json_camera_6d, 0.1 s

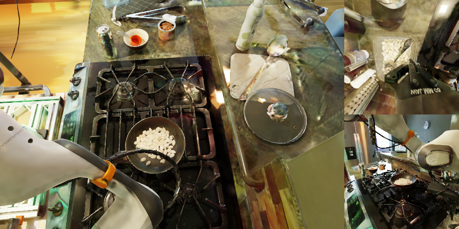R -43 445 600, 2 58 82, -27 -78 56, 3. Camera 798, 0 -46 -89
{"arm": {"position": [-0.043, 0.445, 0.600], "rotation": [-0.963, 0.229, -0.142, -0.269, -0.783, 0.561], "gripper": 0.003}}

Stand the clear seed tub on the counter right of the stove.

{"arm": {"position": [-0.040, 0.451, 0.603], "rotation": [-0.962, 0.239, -0.129, -0.269, -0.774, 0.573], "gripper": 0.000}}
